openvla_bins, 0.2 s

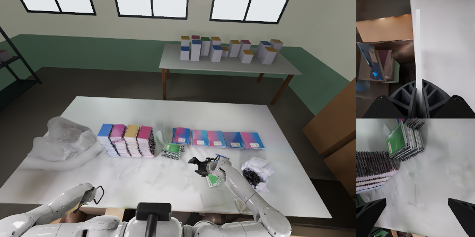R 99 345 1031, -62 20 76, 57 78 26, 89. L -647 552 972, -53 55 65, 11 -71 70, 6. Camera 1206, 3 -69 -72

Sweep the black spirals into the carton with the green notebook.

128 128 128 128 128 128 255 128 128 129 128 128 128 9
